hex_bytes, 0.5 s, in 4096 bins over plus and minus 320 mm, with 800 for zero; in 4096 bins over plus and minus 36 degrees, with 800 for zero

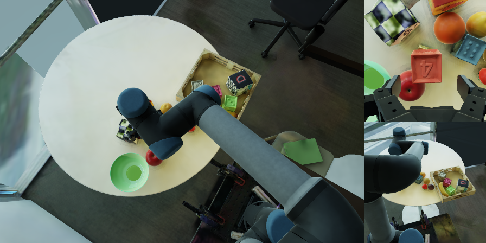R -118 803 202, 0 100 0, 80 0 60, 71. Camera 983, 1 96 28, 100 -1 0

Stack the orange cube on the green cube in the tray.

7FE7F88BE8008008002D3
